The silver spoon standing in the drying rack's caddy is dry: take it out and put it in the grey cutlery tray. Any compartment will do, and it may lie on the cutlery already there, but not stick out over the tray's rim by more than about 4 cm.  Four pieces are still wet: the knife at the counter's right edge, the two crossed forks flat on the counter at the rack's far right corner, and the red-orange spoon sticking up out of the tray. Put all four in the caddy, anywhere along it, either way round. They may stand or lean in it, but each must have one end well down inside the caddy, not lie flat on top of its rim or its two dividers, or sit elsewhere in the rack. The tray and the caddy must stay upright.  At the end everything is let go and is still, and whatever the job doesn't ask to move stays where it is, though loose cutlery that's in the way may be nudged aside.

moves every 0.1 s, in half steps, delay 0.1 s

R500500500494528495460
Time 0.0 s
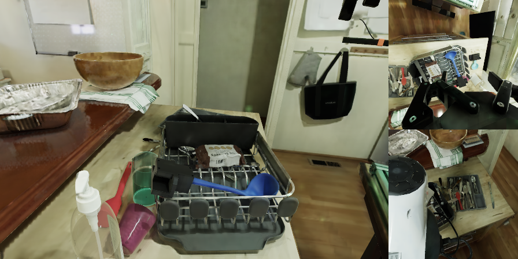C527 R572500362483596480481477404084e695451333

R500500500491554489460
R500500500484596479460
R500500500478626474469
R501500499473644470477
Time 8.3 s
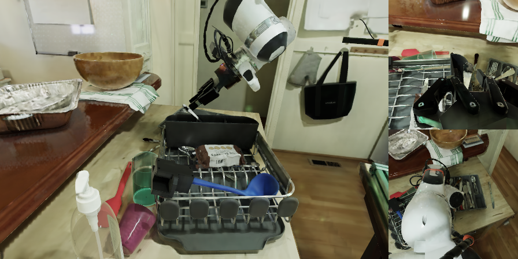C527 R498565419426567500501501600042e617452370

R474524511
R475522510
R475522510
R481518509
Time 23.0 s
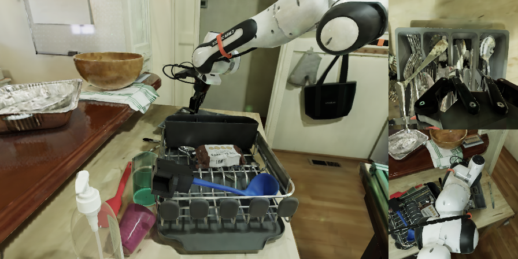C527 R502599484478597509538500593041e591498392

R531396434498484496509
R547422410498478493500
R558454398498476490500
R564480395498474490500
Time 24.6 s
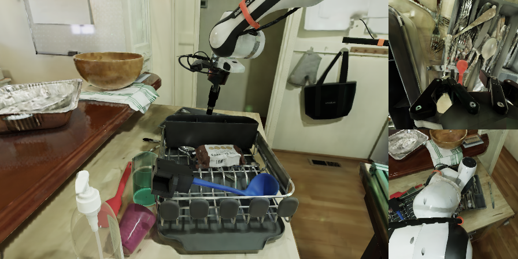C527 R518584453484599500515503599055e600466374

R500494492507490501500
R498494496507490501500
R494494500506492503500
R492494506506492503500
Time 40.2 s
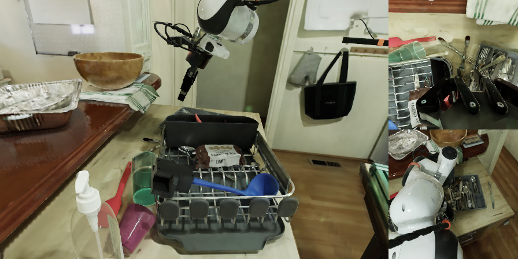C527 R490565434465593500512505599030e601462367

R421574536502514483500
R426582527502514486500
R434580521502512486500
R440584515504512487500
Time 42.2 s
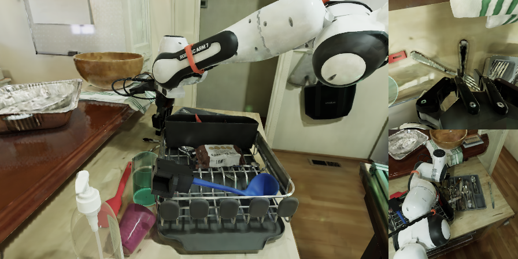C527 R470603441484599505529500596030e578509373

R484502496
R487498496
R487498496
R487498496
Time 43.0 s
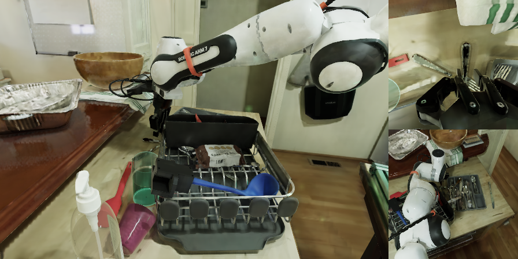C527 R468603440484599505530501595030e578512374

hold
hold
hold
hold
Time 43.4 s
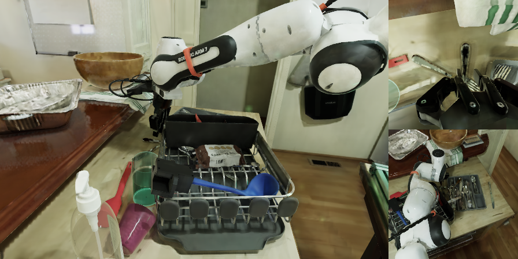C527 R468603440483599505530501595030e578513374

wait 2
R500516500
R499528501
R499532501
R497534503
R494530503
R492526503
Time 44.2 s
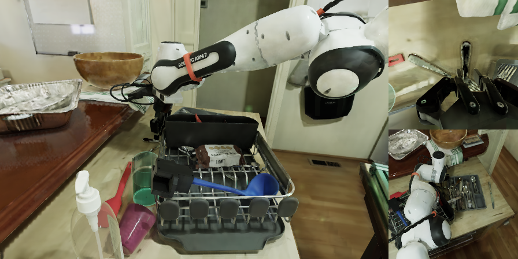C527 R469607440484599504530500595030e578515374

R492520503
R493518502
R494518500e498526496
R494514500e497522494
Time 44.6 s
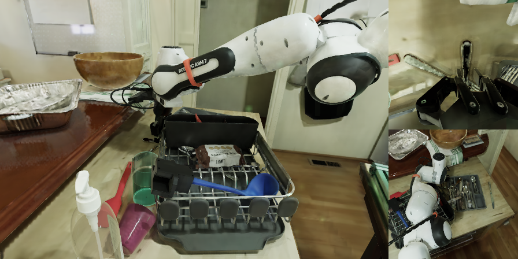C527 R469611441484599504530501595030e578519375

R497512500
R499512499504494498500
R499508499504494498500
R499504501503494500500
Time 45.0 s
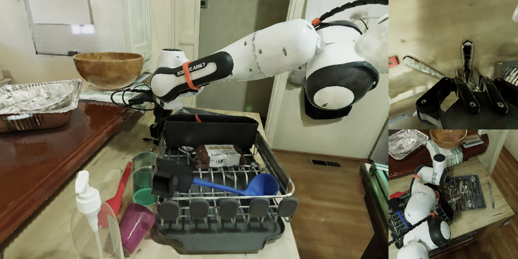C527 R469612440484599504532501595030e578521374

hold
hold
R502500504503496500470
R500500503503496500470
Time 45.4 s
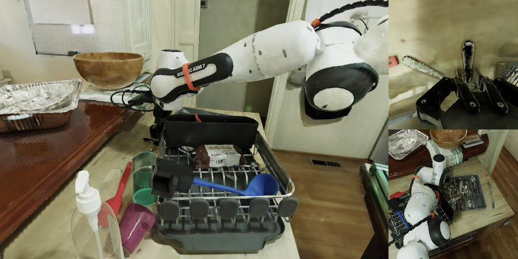C527 R469613440484599504531501595029e578521374

R500500503503496500472
R500500500503496500481
R500500500501498501486
R501500501500500500486
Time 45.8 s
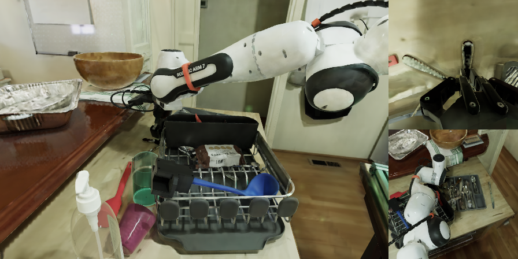C527 R468613440484599505530500596014e577521374

R502500504500500500486
R502500504
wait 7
R489494503502500504490
R479490505503500508490
R468484508505500513490
R459480506503500514490
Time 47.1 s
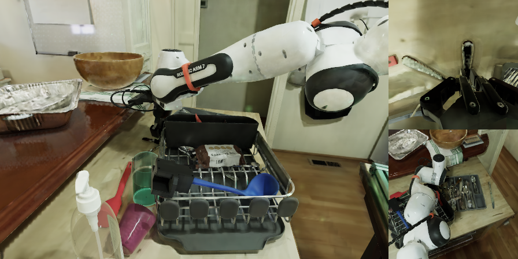C527 R468612441483598506529500596014e577521374

R463466502502498513490
R467456500502496510490
R486442498500494506490
R503428494500492503490
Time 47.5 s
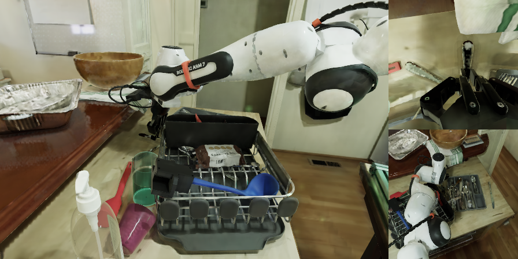C527 R464609442479597508528499596014e578521375

R534432493500488497490
R563440487498486493490e490380440
R586452481497486489490e494370429
R598460473497486489490
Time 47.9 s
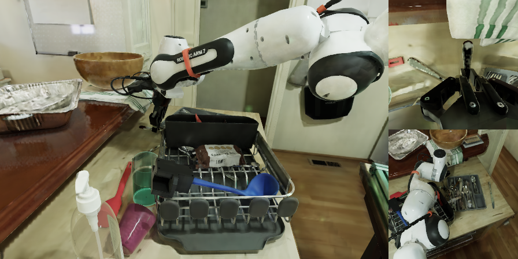C527 R467601445478597508522497598014e577513372

R601448476498486493490
R600432477499486499490
R593406482499486507490
R586386481498486514490
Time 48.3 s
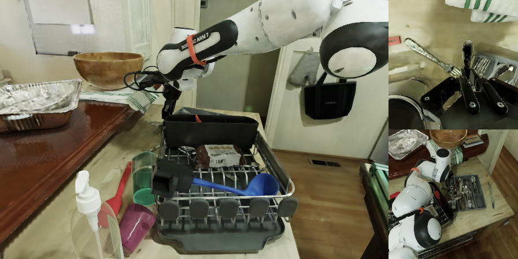C527 R477594447481598509514494599014e578499366

R585374472494486524490
R589372462490486534490
R594382445483486542490
R598396429479486546490
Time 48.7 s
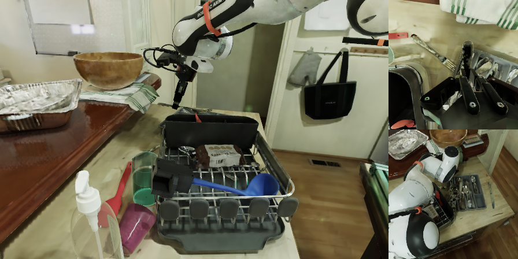C527 R485577451468594509508494599014e584481363

R596406417478484548490
R591408413478484550490
R590406414480484552490
R587402417480486552490
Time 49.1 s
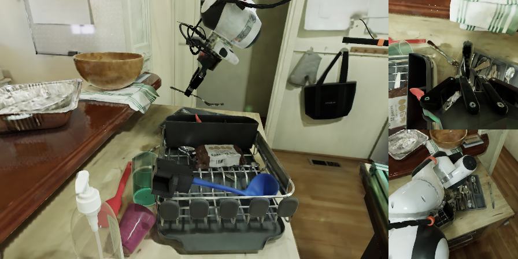C527 R496563447447585499502503600014e598463363

R586400419482486552490
R584400417482484552490
R581406403484484553490
R578414392485482554490
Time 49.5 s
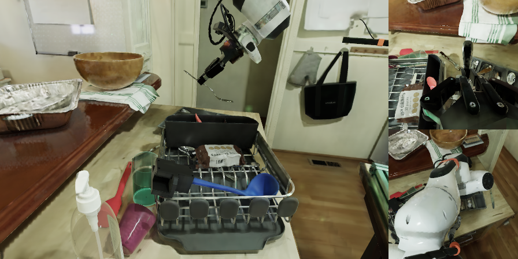C527 R507551443427568491496509600014e614451364

R567434383488484549490
R555452384492486539490
R544468393494488530490
R533476402495490526490
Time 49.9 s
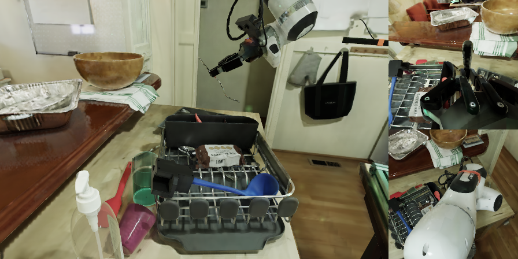C527 R516542434415550484488510599014e627445363

R526480418495492520490
R522484428495494517490
R520484437495494514490
R519486441495494512490
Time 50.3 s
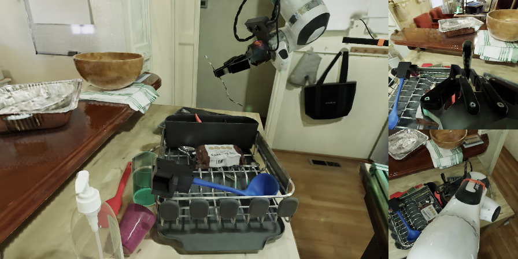C527 R518540427411542483485509598014e632443361

R516486444495494512490
R516488447496494510490
R516488447495494512490
R515490451495496509490
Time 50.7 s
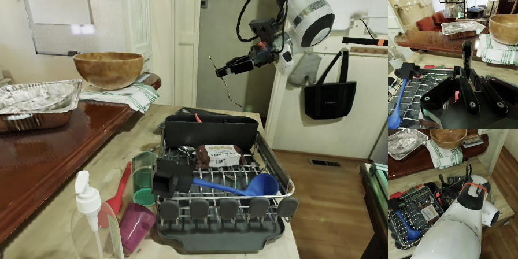C527 R520540424409538481483508598014e635442360

R512490457496496507490
R511490461495496506490
R507490463496496504490
R508492464494496503490
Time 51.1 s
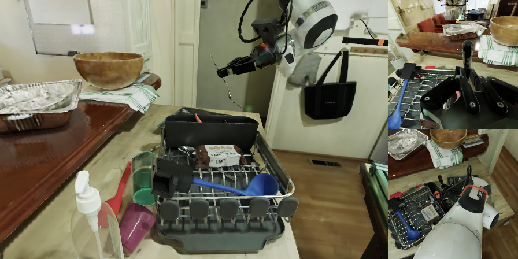C527 R520539422409537481483508598014e636442360

R507492466494496503490
R507494469494498503490
R508494480
R504496490
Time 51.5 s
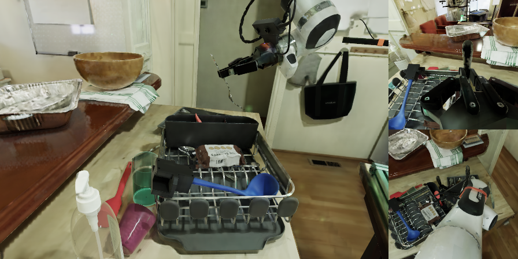C527 R521539419409535479482509598014e637441360

hold
hold
R497502503
R497504503
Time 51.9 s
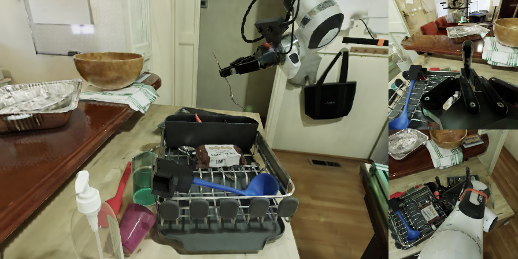C527 R522538418408534479482510598014e639441359

R497504503
R497504503
R497504503
R497504503
R497504503
R497504503
R497504503
R497504503
R497504503
R497502503
R497500503
R497498503
R497498503
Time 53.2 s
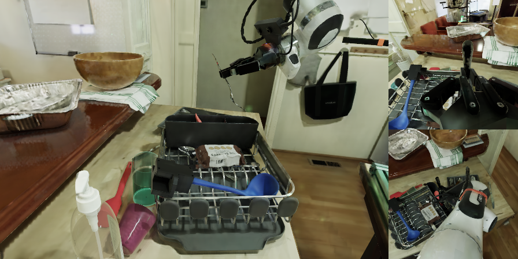C527 R522538418409535479482510598014e639441359

R497498503
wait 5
R503522500
R504546498
R506568500
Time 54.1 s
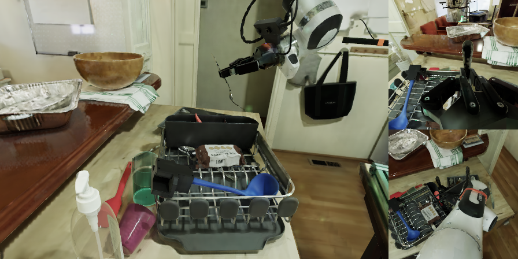C527 R521540418408535479482510598014e636442360

R510584501
R513592501
R513586501
R513564501
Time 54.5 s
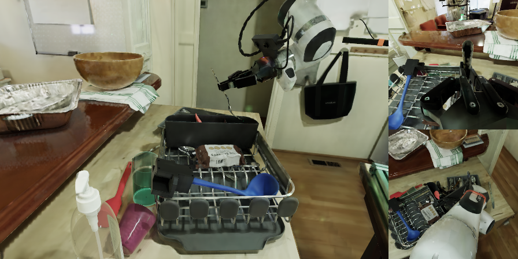C527 R521550418409535479482511598014e630444362

R510552501
R509540502
R509534502501500501490
R507530504
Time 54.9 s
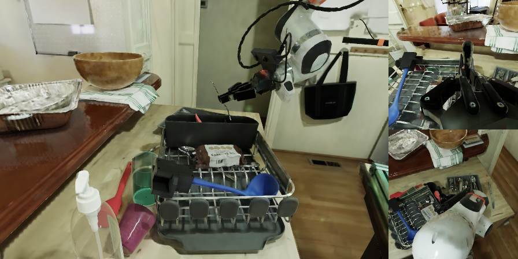C527 R522559418409535479482511598014e624446364

R507524504
R504522504
R504518504
R503518503
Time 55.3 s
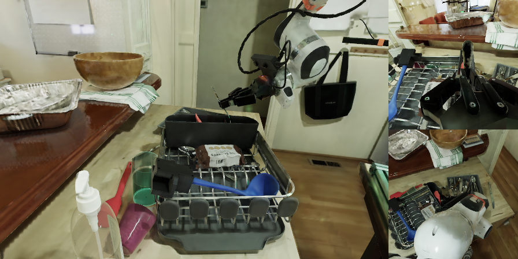C527 R523564418409535479482511598014e621448365

R503518503
R503514503
R503508503
R503502503
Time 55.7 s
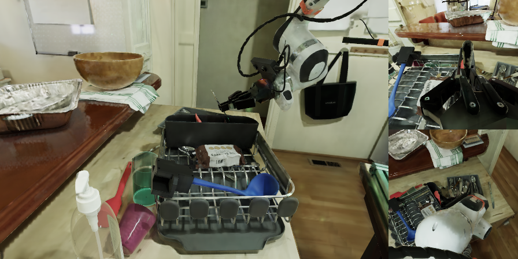C527 R523566418409535479482511598014e619449366

R503498503501500501514
R503498503501500501513
R504498501501500501513
R503498500500500500507
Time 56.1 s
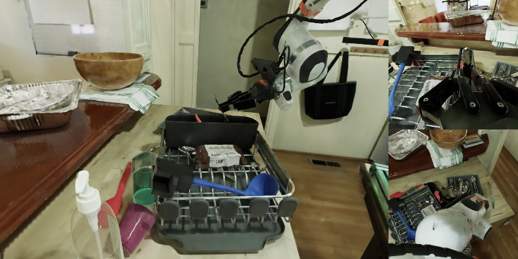C527 R523566418409535479482511598027e619449366

hold
hold
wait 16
R521474503
R541450508
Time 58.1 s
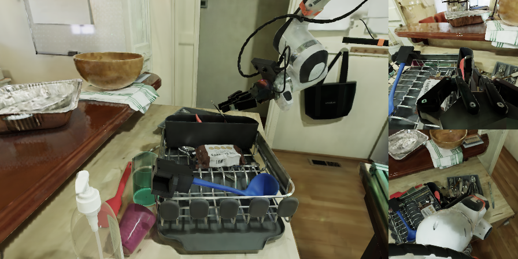C527 R524566418409535479482511598027e620449366

R522432526504500487515
R497422541510502474515
R455432546513500465513
R424446547515500460505
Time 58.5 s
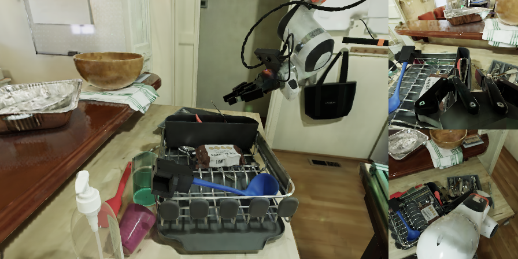C527 R527559422412542479482511598040e626446364

R422470540513500465500
R414492540514498464500
R410508542514498461500
R418518542513500465500
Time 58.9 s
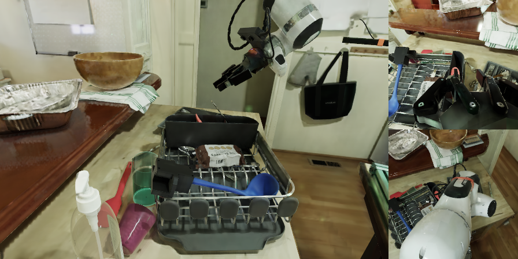C527 R518551426421558481483508598042e627445361

R405526541514500464500
R397536535514500464500
R399538533516500465500
R394546527516500465500
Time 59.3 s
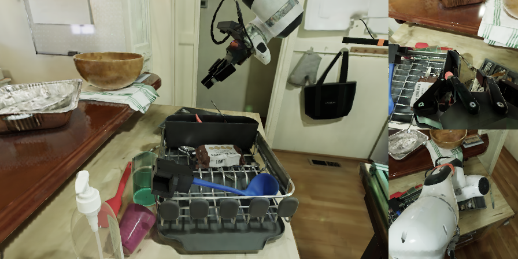C527 R508551429432571484483506598042e618448360

R391552522517500467500
R388556519517500467500
R387562516516500468500
R387566513517498470500
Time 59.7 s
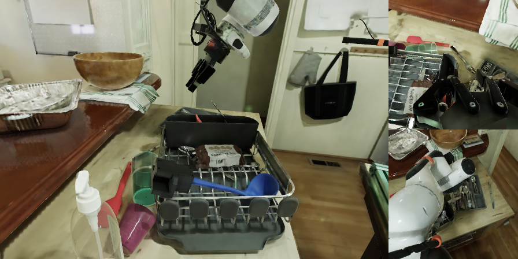C527 R495555429444582488483503598042e607455359

R387568510514498470500
R414556511510498477500
R417558508509498478500
R417560505509496476500
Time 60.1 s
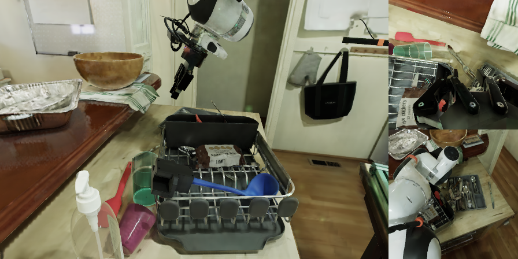C527 R483561429455589494483498599042e595465358

R408564502509496473500
R407578498510496471500
R408594497510496471500
R416604496509496473500
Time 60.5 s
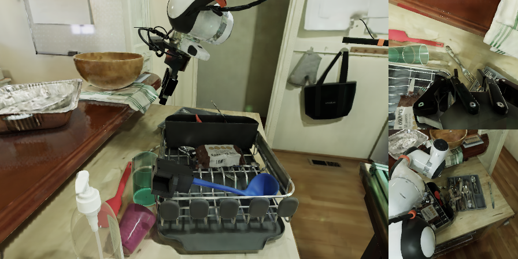C527 R473567428466594497482497598042e587476358

R433614499506496476500
R449622502503496479500
R463618504502496480500
R476612505499496483500
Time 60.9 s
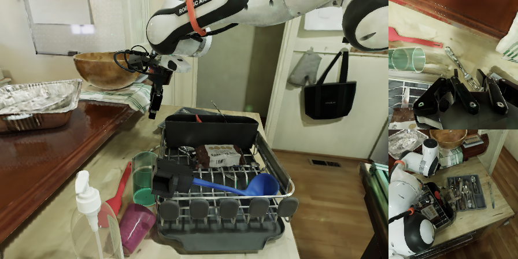C527 R466580425476597500481496598042e579491360

R485600502498496487500
R490588499495496490500
R493576496495496493500
R493564496494496495500
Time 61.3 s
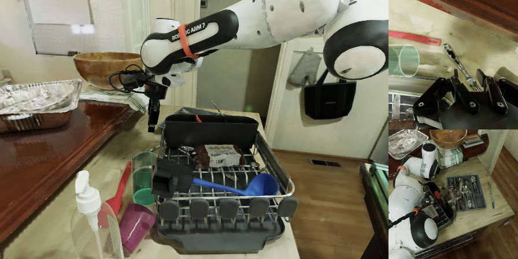C527 R465592426483598501481496598042e576502363

R493554493493496496500
R494548492493498496500
R494544492493498496500
R495544493493498499500
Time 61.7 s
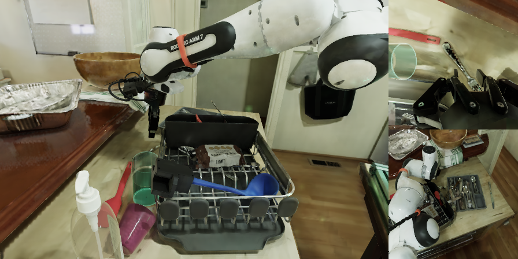C527 R465597426485599500480497598042e576507365

R495544493493498499500
R497546492493498499500
R495540493493498499500
R494534492493496499500
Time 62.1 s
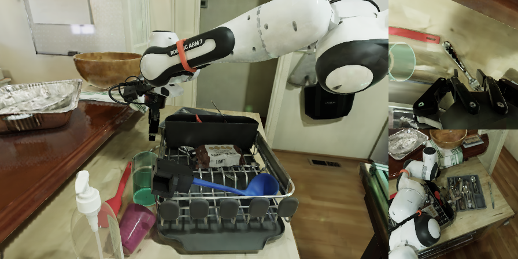C527 R465599426486599500480498598042e575509366

R494530492494496500500
R495526493494498500500
R495524493494498500500
R495524493494498500500
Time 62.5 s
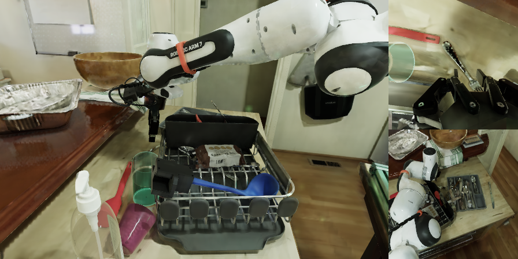C527 R465600426486599499480498598042e575510366

R495522493
R496514496
R494504497
R494496497
